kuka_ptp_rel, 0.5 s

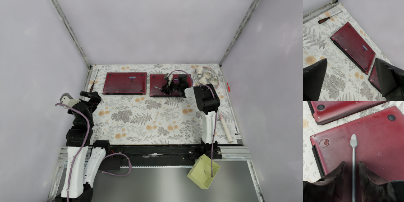R joints 14 128 71 25 -47 -24, 473 -61 38, 38 86 -34, 91 -41 0, 24. L joints -4 28 49 -36 -26 -45, 220 344 314, 90 38 -22, 43 -66 61, 87. Camera -185 6 982, 50 2 -86, 0 -100 -2

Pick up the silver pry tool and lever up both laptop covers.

R: PTP_REL {A1 0.00, A2 0.53, A3 -0.24, A4 1.03, A5 0.08, A6 0.18}
R: GRIP(23.6)
